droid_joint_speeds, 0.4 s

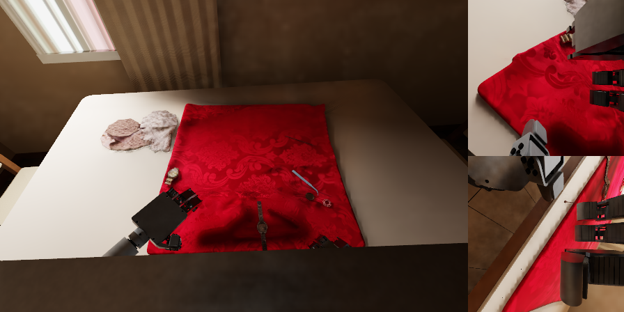R joints -131 63 -144 74 8 86 135, 191 -267 13, 49 24 -84, -85 -10 -52, 30, tips -60 -71 133, -66 -109 132, -41 -124 129, -6 -90 63. L joints -41 -108 -98 123 -88 -55 -55, 295 173 93, 3 7 -100, 97 -24 1, 85, tips -58 67 139, -76 160 130, -56 189 129, -11 105 32. Torso joints 60. Base. Camera 55 3 717, 62 -1 -78, -3 -100 -2

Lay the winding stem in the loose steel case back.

[0.03, 0.02, 0.00, -0.01, 0.00, -0.01, 0.01, 0.74, 0.000, 0.000, 0.000, 0.000, 0.000, 0.000, 0.000, 0.000, 0.000, 0.000, 0.000, 0.000, 0.00, 0.00, 0.00, 0.00, 0.00, 0.00, 0.00, 0.33, 0.000, 0.000, 0.000, 0.000, 0.000, 0.000, 0.000, 0.000, 0.000, 0.000, 0.000, 0.000, 0.000, 0.000, 0.000, 0.000]
